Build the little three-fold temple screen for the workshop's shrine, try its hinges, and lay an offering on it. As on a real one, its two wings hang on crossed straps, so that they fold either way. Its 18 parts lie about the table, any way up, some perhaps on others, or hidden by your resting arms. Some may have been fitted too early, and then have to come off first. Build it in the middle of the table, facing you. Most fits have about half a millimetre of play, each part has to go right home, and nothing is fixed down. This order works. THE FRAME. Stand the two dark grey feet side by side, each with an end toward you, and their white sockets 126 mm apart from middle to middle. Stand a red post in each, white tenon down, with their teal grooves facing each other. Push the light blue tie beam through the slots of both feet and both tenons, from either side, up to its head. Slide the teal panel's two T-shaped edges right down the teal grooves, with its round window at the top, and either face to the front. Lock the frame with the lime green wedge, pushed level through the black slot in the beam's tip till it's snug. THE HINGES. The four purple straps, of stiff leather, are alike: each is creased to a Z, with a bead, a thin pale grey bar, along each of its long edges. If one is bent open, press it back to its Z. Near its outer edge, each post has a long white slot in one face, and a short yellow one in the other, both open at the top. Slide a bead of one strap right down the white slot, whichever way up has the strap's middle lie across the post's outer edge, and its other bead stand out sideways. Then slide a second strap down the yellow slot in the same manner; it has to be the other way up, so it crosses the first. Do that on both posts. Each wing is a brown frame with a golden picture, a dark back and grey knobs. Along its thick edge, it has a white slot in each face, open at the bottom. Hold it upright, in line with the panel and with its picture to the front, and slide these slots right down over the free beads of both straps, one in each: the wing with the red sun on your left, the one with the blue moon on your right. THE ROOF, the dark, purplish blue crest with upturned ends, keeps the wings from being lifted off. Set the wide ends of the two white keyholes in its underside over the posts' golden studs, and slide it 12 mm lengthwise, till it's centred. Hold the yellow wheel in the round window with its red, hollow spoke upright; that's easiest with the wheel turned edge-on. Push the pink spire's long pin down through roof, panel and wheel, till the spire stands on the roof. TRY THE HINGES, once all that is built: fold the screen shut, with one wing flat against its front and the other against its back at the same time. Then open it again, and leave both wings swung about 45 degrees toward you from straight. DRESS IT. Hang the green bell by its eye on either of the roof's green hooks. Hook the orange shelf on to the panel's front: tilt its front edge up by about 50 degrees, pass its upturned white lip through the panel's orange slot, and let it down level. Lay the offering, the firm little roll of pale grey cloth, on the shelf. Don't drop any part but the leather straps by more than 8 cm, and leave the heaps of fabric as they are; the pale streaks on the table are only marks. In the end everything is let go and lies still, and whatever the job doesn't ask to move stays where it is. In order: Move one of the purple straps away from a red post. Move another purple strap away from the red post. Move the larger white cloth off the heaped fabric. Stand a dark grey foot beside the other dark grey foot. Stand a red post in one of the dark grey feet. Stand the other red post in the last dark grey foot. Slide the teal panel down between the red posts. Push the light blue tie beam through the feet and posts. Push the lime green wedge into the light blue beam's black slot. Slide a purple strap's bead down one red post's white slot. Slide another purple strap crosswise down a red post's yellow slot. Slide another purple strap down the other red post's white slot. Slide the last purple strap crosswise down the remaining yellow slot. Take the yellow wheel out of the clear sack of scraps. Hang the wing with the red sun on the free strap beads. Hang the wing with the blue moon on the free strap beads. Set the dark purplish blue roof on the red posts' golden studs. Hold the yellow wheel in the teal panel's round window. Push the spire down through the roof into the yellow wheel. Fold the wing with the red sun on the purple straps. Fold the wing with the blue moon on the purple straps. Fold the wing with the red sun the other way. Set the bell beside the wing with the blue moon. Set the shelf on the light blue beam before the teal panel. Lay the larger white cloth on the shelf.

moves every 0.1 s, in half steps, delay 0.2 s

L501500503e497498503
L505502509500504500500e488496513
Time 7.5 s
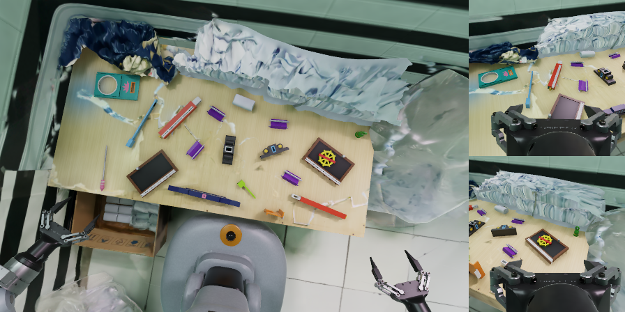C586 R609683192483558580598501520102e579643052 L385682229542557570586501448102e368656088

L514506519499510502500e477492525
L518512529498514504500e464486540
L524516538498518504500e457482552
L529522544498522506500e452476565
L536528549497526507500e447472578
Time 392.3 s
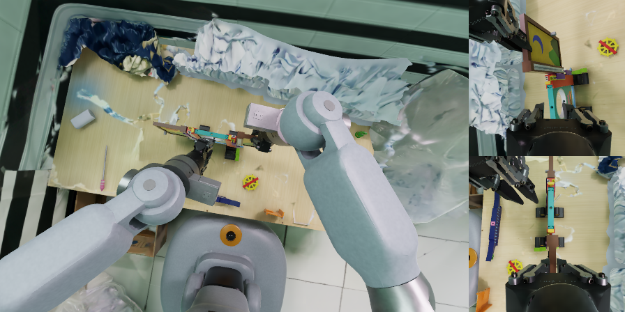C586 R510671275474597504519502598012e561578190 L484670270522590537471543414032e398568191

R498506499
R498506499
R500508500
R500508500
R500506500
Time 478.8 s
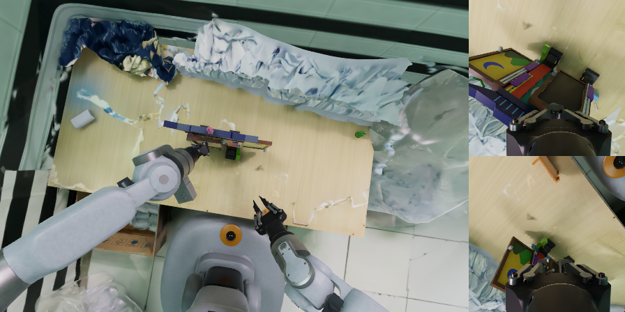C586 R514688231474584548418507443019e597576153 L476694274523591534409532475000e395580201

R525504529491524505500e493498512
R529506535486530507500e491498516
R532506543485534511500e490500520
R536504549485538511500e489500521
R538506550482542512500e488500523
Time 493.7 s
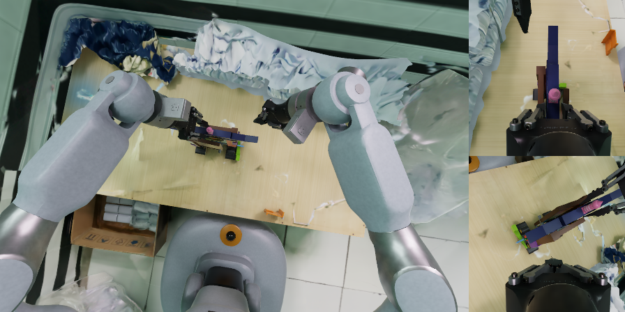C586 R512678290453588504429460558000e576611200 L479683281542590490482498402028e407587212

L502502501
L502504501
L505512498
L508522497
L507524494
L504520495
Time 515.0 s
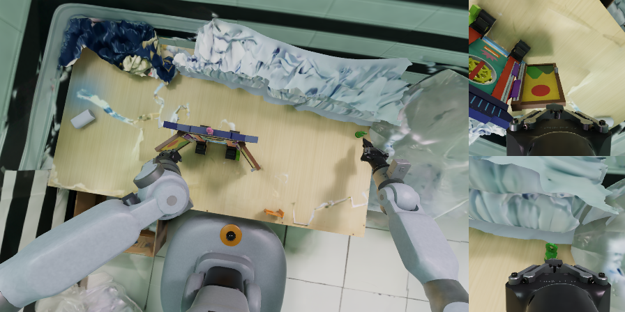C586 R625739283504571571600501494000e612623166 L443685267472589535415493448000e396575197

hold
R499504508500500500536
R499510513500500500536
R499508508500500500528
R502504501500500500509
R501508507
R502514516
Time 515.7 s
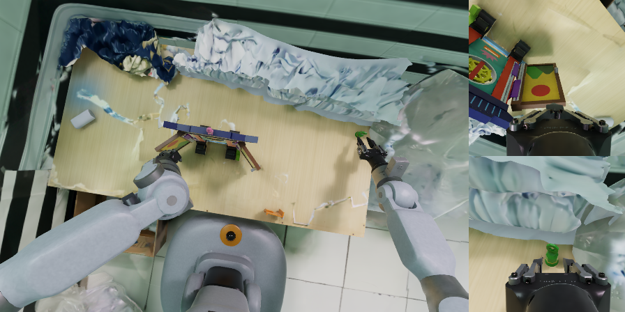C586 R625740284504571571600501494035e611624168 L443685267472589535415493448000e396575197

R500514515
R501508509
R501506507
R501508509
R501508509
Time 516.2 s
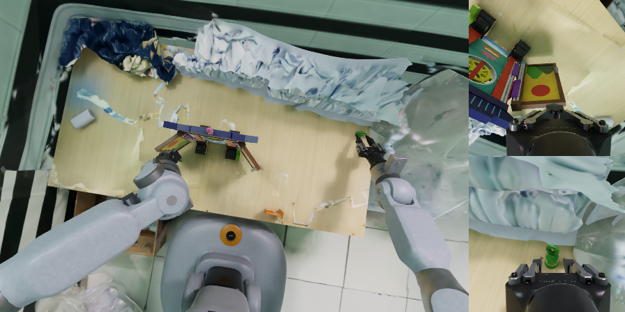C586 R625743287504571571600501494035e610626171 L443685267472589535415493448000e396575197

R501508507
R501506507
R501506507
R500504506
R500502504500500500465
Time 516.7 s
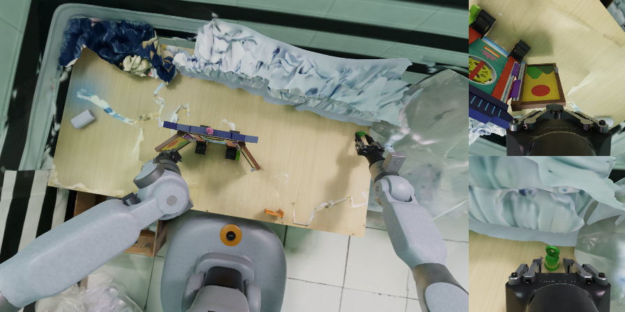C586 R626745289504571571600501494035e609628173 L443685267472589535415493448000e396575197

R499500502500500500465
R500500500500500500477
R500500500500500500478
R500500500500500500478
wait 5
R502488501e502492496
R507454499e509468484
R510410496e515440467
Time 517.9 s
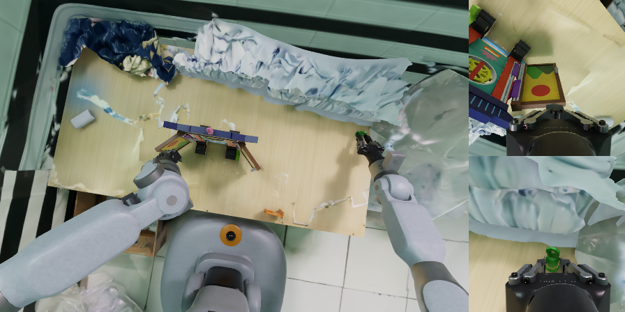C586 R625745289503571570600501494023e609626172 L443685267472589535415493448000e396575197

R513376490502502496490e519420449
R507362483e519414437
R495364476e517422427
R490380472504498502490e514436428
R486406475e510454437
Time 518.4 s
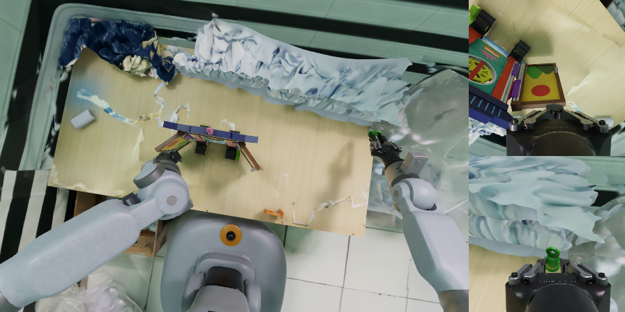C586 R627718285505571570600500493023e612612162 L443685267472589535415493448000e396575197

R490442481e506474459
R495474491e503488482
R499494497
hold
hold
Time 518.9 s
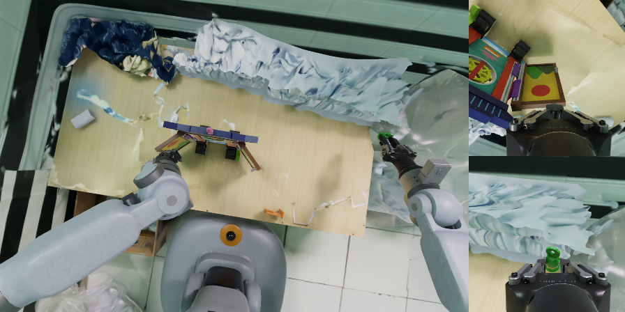C586 R625705281504570571600501494023e614604152 L443685267472589535415493448000e396575197

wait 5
L508496507504506500500e501496498
L534484522520518499500e506488491
L570464535535536499500e513478484
L611446530546552497500e520468478
L646432512552566495500e523464470
L670428474548576494500e524462467
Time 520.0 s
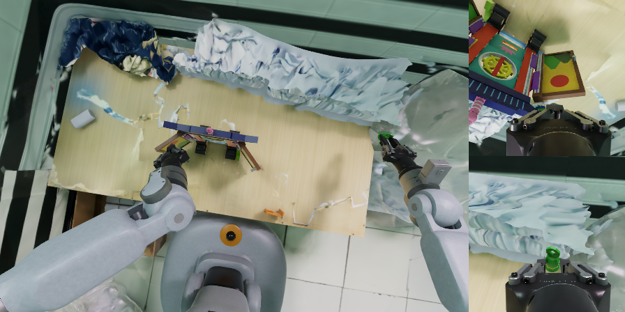C586 R625705281504570571600500494023e614604152 L457678275485578561405505470000e398571194

L675434437542576491500e522464466
L657446411535570493500e521468470
L622464403525558497500e517476474
L572480428514536497500e509484482
L528492468505514498500e504492491
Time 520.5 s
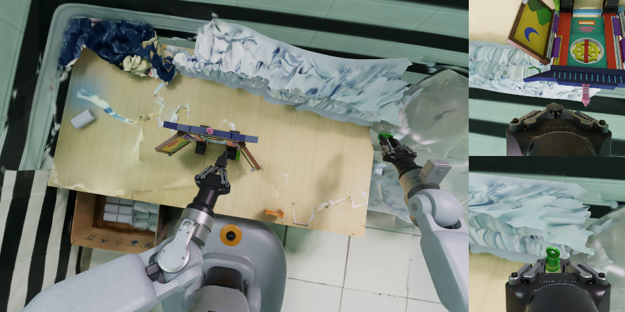C586 R625705281504570571600500494023e614604152 L498662261537550578408511537000e403564188

L505498493
hold
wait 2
R491496507500496500490e498498506
R459484526503486499490e491494516
R416466552507470499490e484488534
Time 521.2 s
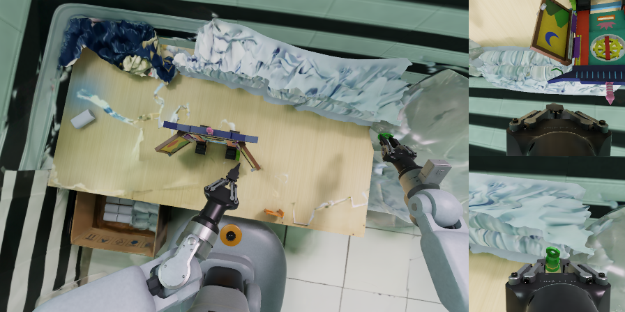C586 R624705281503571571600500495023e613603154 L501661257542548577410511542000e404562186

R371454568509454499490e473482550
R335452567510444497490e466480562
R302456556508434497490e459482570
R279466533502426496490e452484575
R270476508500422496490e444486579
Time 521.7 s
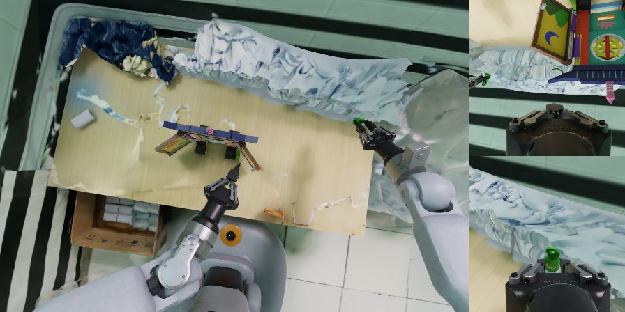C586 R588695295473566570592498539023e606600165 L501661257542547577410511542000e404562186

R275488480497422497490e440490577
R293502450491424494490e438494572
R320510433490428494490e439498566
R351512426490436494490e442502556
R388514431490446494490e451504545
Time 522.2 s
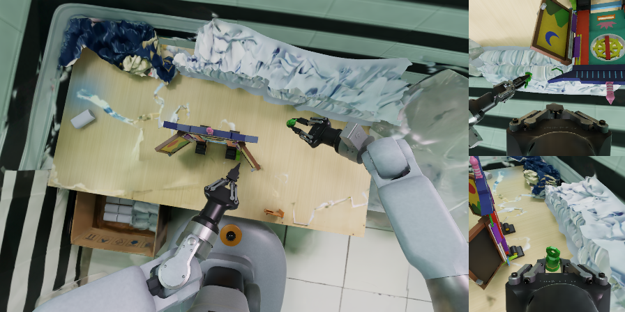C586 R534693287438571532544498590023e593597182 L501661257542547577410511542000e404562186

R423512445491460494490e462504534
R456508469494478498490e476504521
R483502489498492499490e493502508
hold
hold
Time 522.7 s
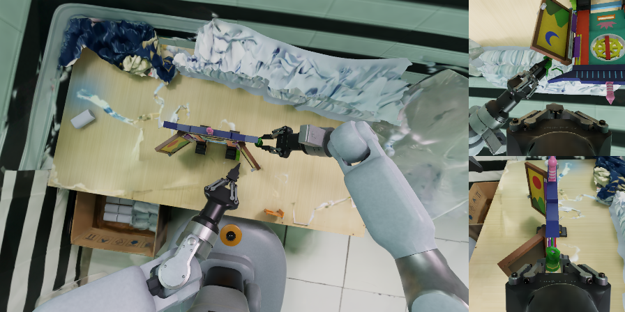C586 R516696275435576507515503599023e584597190 L502661257542547577410511542000e404562186

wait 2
R499500502505494509490
R497500501509488515490
R500508500505494509490
R493506501
R488502502
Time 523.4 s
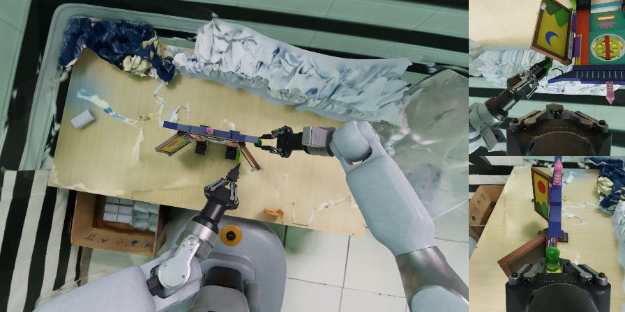C586 R516696275430571507510500599023e585600190 L501661257542547577410511542000e404562186

R487504501
R487506499
R488504502
R488504502
R488504502
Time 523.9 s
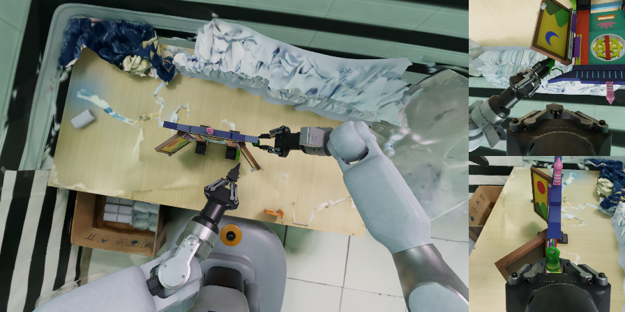C586 R514697275430571507510500599023e585601191 L502661257542547577410511542000e404562186

R493502501
R491502501
R488502502
R491502501
R496502500
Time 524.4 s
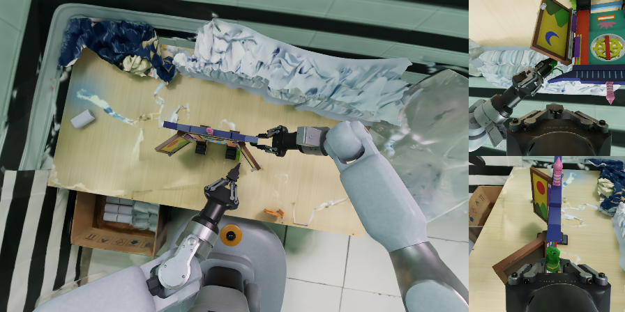C586 R512697276430571508510499599023e584601192 L502661257542547577410511542000e404562186

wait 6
R498500499
R496500500
R494502500
R492504499
R492504499
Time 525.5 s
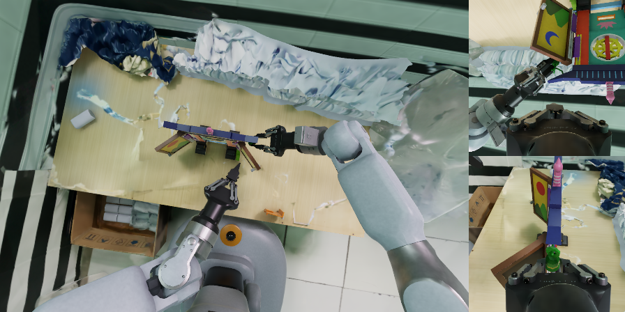C586 R511697276430571508510499599023e583601192 L502661257542547577410511542000e404562186

R494504498
R496504498
R499506497
R499504497
hold
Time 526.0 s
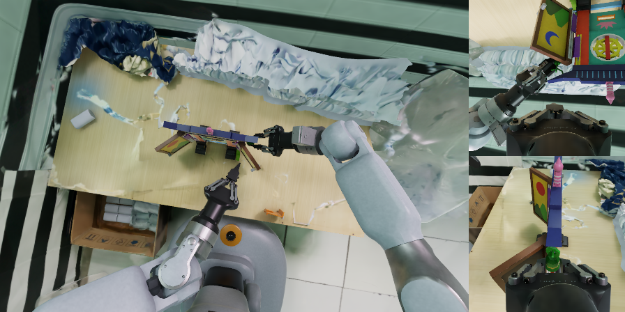C586 R510698276430571508510500599023e583602193 L502661257542547577410511542000e404562186

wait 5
R500500500500500500514
R500500500500500500514
R502498501500500500511
R502496501
R525474497
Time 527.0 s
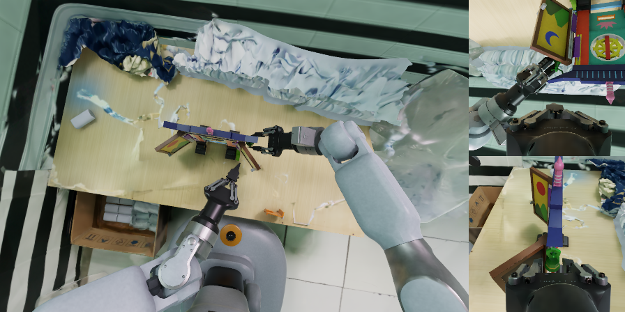C586 R510698276430571507510500599035e583601192 L502661257542547577410511542000e404562186

R547450495
R538462502
R516486504
hold
hold
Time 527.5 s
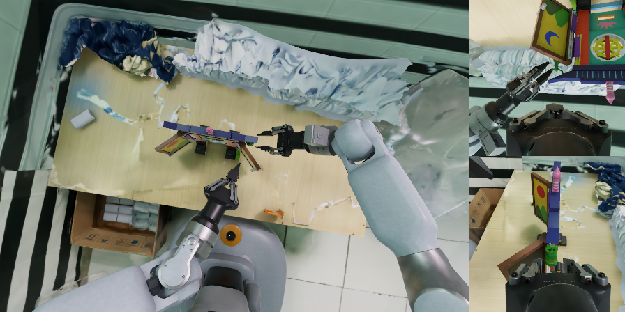C586 R515692276430571508510499599035e586599190 L502661257542547577410511542000e404562186

hold
R511506494502494496500e501498498
R539518479508482486500e504496495
R573530463512468475500e509492489
R603536449513458469500e510488485
R614536447509456467500e510488487
R609528456506462470500e507490488
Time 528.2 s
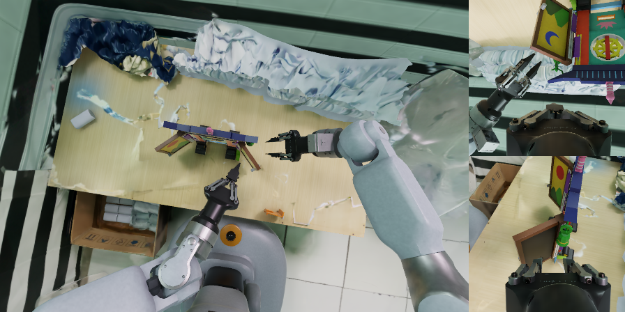C586 R529699267442582498486492599035e587598188 L502661257542547577410511542000e404562186

R573516474504476480500e506494491
R530504491501492492500e504496495
R504498500
hold
hold
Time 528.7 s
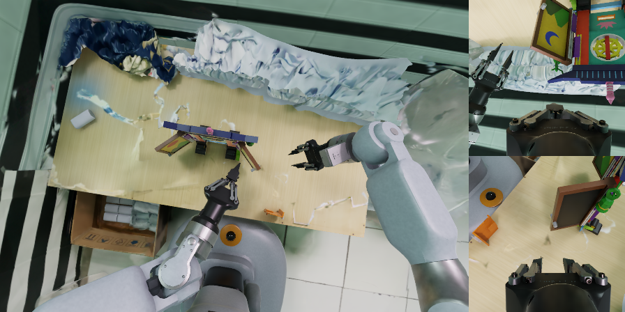C586 R545703261457590491467494594035e588597186 L502661257542547577410511542000e404562186

hold
R499504491500496500500e503502499
R496520466497486497500e510508496
R492540430495474496500e519516490
R482552400493462495500e528522485
R482558380494452493500e534528481
R480552375496444494500e537532478
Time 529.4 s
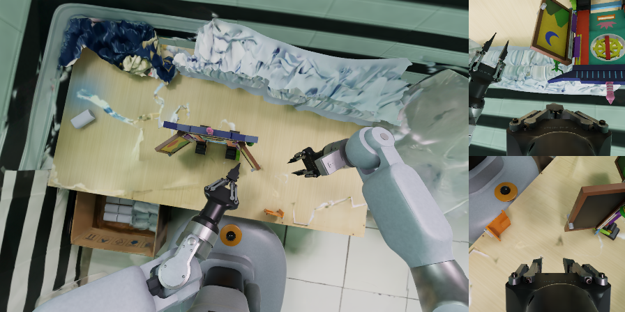C586 R546710249464591482450498587035e592599184 L502661257542547577410511542000e404562186

R481546378500442496500e538534475
R482538389503440497500e537534472
R485528405508442497500e535532473
R488518424510446497500e530530473
R488510443512454498500e527524476
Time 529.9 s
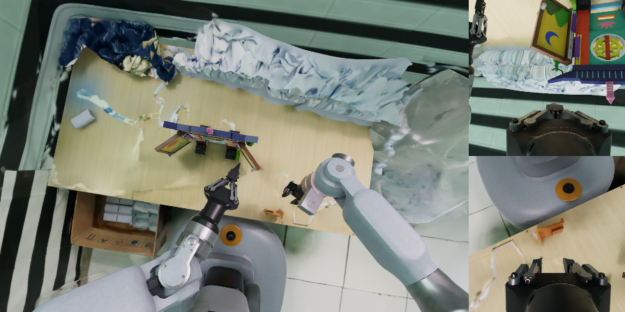C586 R544721222485594471413502550035e600606178 L502661257542547577410511542000e404562186

R490508461511466500500e519518480
R490504477506480500500e512512487
R494500489502494501500e504506495
R495500496
hold
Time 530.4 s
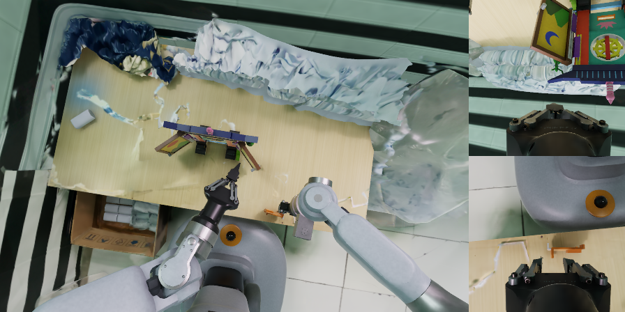C586 R543723214494597475403501526035e605611174 L502661257542547577410511542000e404562186

hold
hold
R499508497500500500481
R498514495500500500481
R499522493497500501487
R499524493
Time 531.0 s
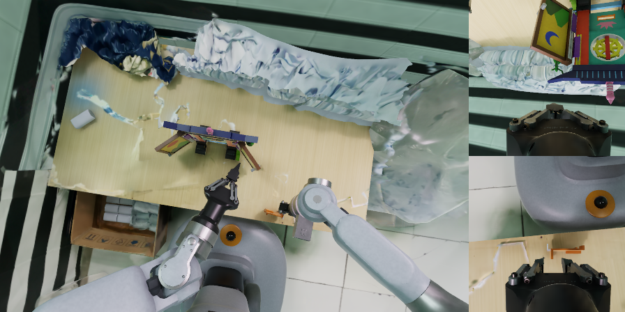C586 R542724214494597475404501526019e605611174 L502661257542547577410511542000e404562186

R500522494
R500512496
R499510497
R499510497
R500512496
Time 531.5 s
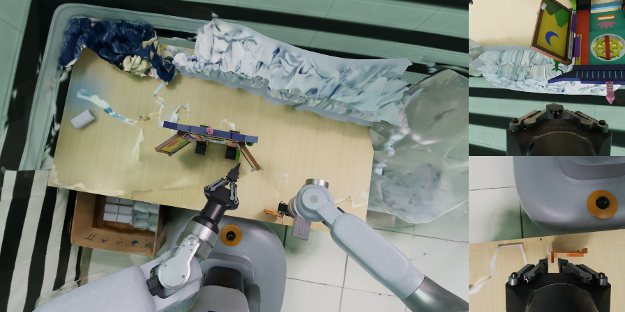C586 R542728212493596474404500527017e605613175 L502661257542547577410511542000e404562186

R499512497
R500512496
R499510497
R501508498
R501504498500498500484
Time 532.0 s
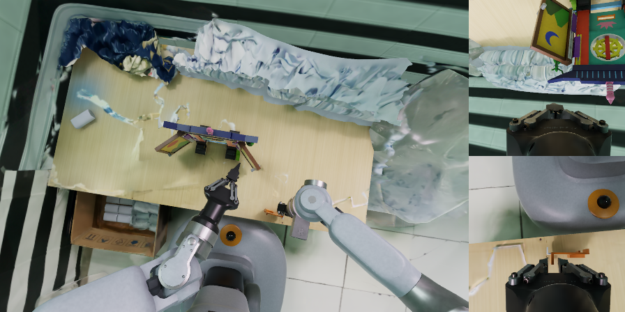C586 R542731212493596474404500526017e605615175 L502661257542547577410511542000e404562186

R500502500500500500484
R500502500500500500492
hold
hold
hold
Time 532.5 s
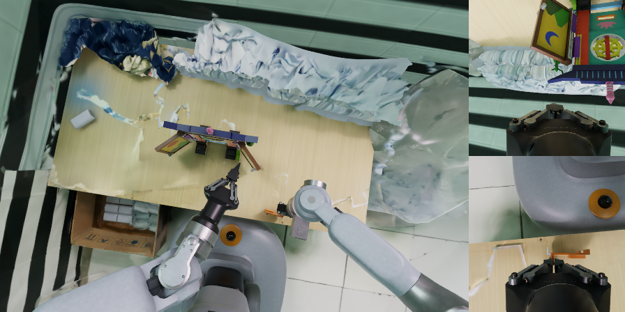C586 R542731212493596474403500526004e605614175 L502661257542547577410511542000e404562186

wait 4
R500480500e502490494
R500442500e505470483
R501428503e505464478
R501458509e503478486
R502486505
R502496501
hold
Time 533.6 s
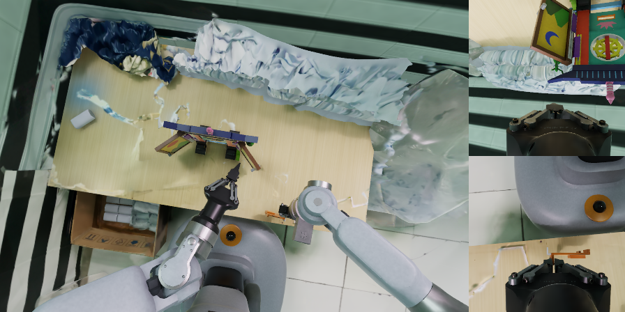C586 R542722212493596474403500526004e605610173 L502661257542547577410511542000e404562186

hold
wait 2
R496500500504500502497e505500493
R480504507515502506497e513502479
R456504517531504515497e525502460
R434492523542502524497e531504446
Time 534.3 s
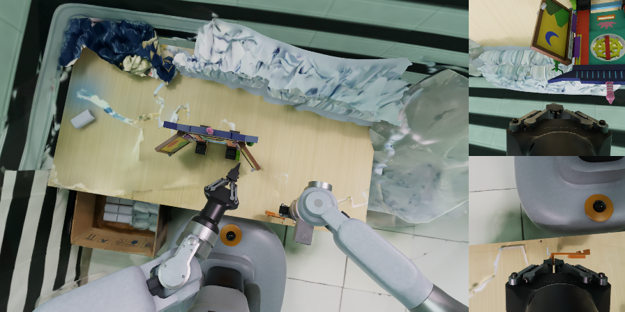C586 R541722213492597479404498527004e607610170 L502661257542547577410511542000e404562186

R415476524548498530497e534506438
R402456523551494534497e532510437
R399440515547490532497e526512441
R412436505538490528497e520510452
R442452500525492519497e513506469
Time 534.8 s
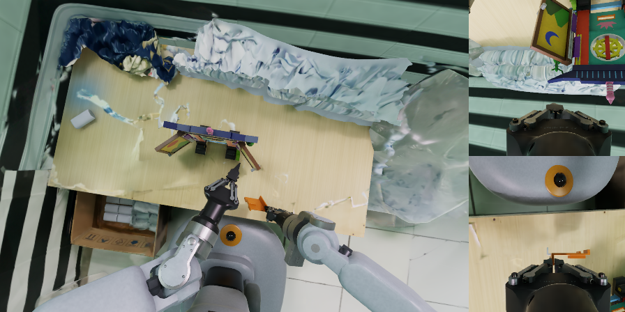C586 R519714221466592521409462516004e614612158 L502661257542547577410511542000e404562186

R477480497510496508497e506502485
R494496498
hold
hold
hold
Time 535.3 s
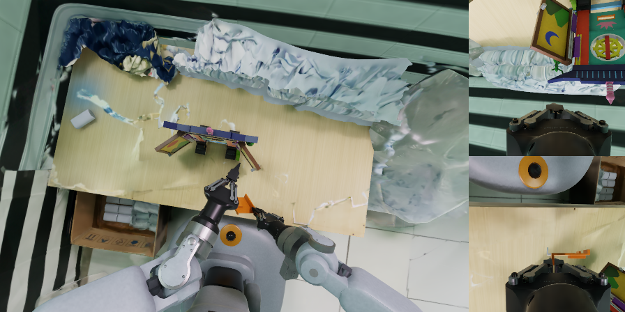C586 R512708221458586529412453509004e616613152 L502661257542547577410511542000e402563185

L488480508498492495500e480502490
L453430524495474481500e434512467
L421374530492456462500e382528439
L404350513486450449500e357552422
L410360483481458445500e360570419
L432386466481470451500e385576432
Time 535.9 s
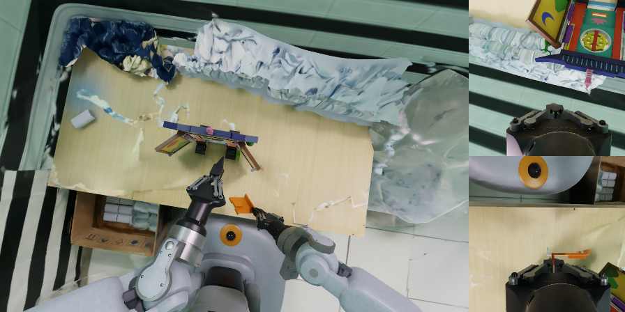C586 R512708221457586530412453508004e616613152 L486643260530547583407535513000e387568177

L463424470489484469500e430556459
L488464487499496487500e473524482
L499490497
hold
hold
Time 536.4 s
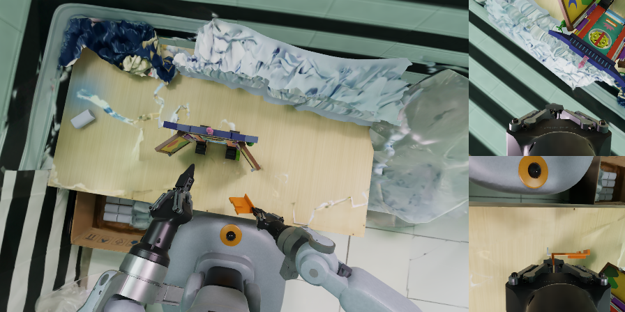C586 R512708221457585530412453508004e616613152 L477627255529547583418557497000e368579166

hold
L498506499496500500500e498502499
L498528495488500497500e498506504
L495558491478500495500e496510509
L494592483467500495500e495514517
L495612470457498493500e495518524
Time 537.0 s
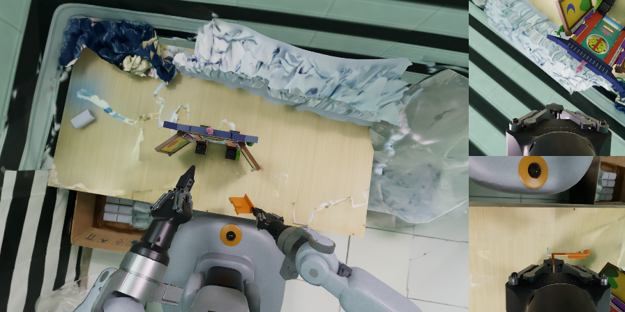C586 R512708221457585530412453508004e616613152 L477633253530554579419558492000e367580167

L499628454448498490500e494524526
L501636438441498485500e489528526
L504640422434496482500e489534526
L511634405427492477500e489536528
L520618392424490474500e489540528
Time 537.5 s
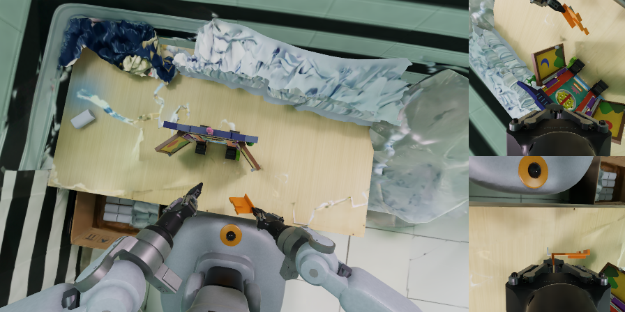C586 R512708221457585530412453508004e616613152 L478665238538581545426555463000e365587173

L526598383423488471500e487544527
L532576384421484466500e485546522
L537552392420478463500e485548520
L540532408420470463500e486548518
L540516428423466462500e486548514
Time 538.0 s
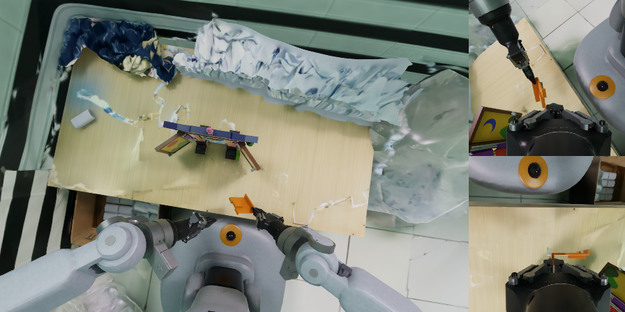C586 R512708221457585530412453508004e616613152 L486686208562578491448532421000e362597178

L537504452424462463500e485548509
L530500480427456466500e486548507
L519504506432452470500e486546503
L507514525435450474500e487542499
L492526540439448480500e488540497
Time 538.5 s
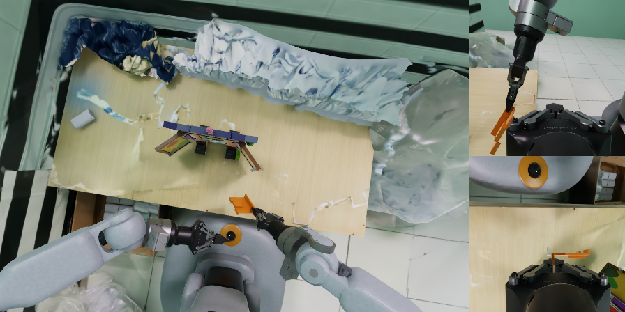C586 R512708221457585530412453508004e616613152 L496685199590538479486481403000e358609181

L480538548444448484500e488536493
L471548549449450488500e490534494
L464560546454454492500e490530494
L460562540461460495500e492526493
L459560531467464497500e492520493
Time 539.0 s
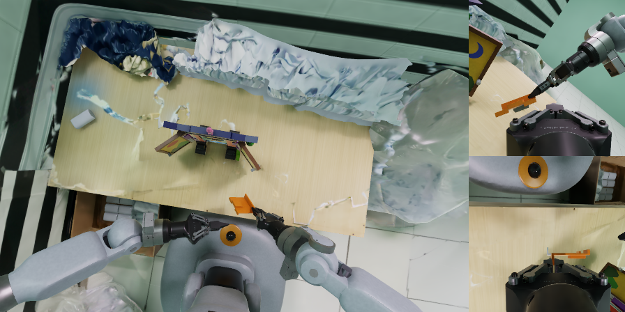C586 R512708221457585530412453508004e616613152 L491693213597520510521437426000e355618179

L462552524474472500500e494516493
L471542514480480501500e496512494
L483526510489488500500e499508497
L492512503496494500500e500504500
L497502503
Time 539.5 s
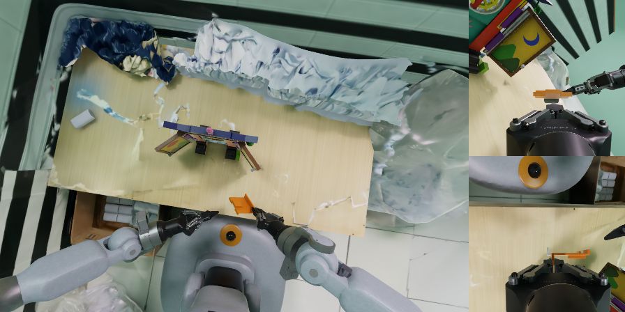C586 R512708221457585530412453508004e616613152 L483705218593523527535423447000e354622178

hold
hold
hold
L506500502e502502505
L519500508e505510515
L535498510e509518525
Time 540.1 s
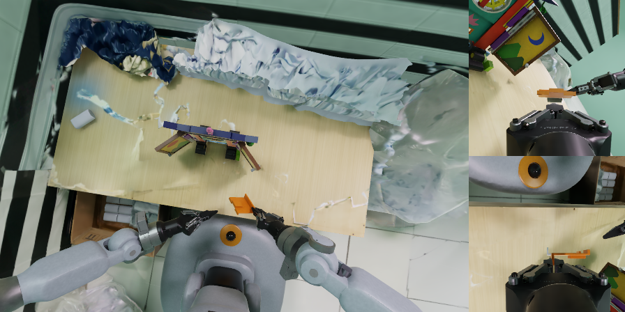C586 R512708221457585530412453508004e616613152 L483705219593523529536422448000e354623179

L546496510e512524529
L545494507e511524526
L533492505e508518516
L514494502e503508508
L504498500
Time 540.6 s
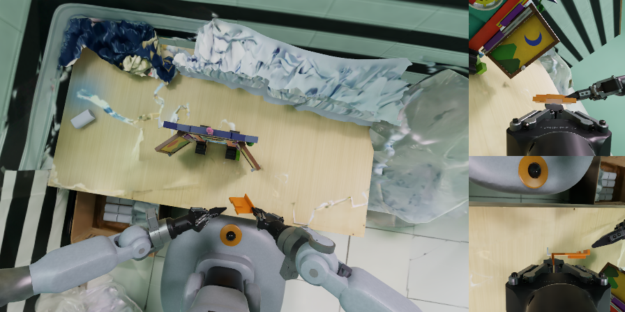C586 R512708221457585530412453508004e616613152 L492705222593523529536423448000e356626184

hold
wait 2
L507504503502502501540
L513506505504504500540
L509504506504502500540
L503502503500500500540
